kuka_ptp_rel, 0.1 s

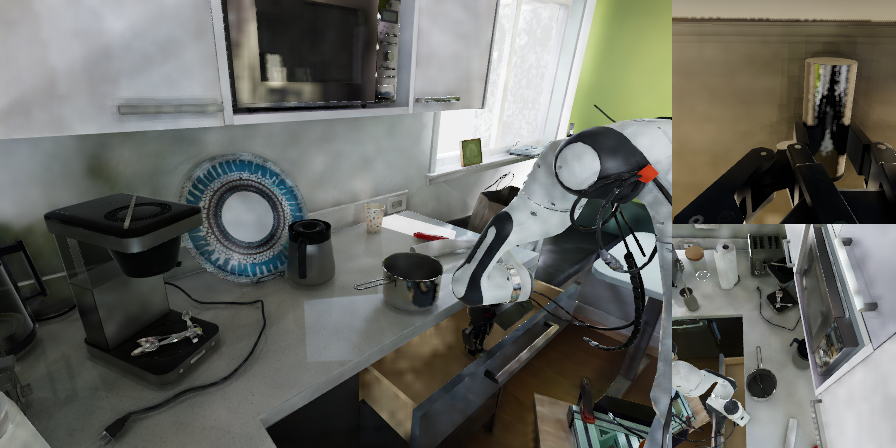R joints -37 22 -11 -140 13 160 -33, 304 -366 -143, -2 1 -100, 46 89 0, 33. Camera 323 539 561, 40 -84 -36, -90 -43 0

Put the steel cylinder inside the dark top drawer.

PTP_REL {A1 -0.27, A2 -0.03, A3 0.23, A4 -0.04, A5 -0.26, A6 0.04, A7 0.19}
GRIP(0.0)
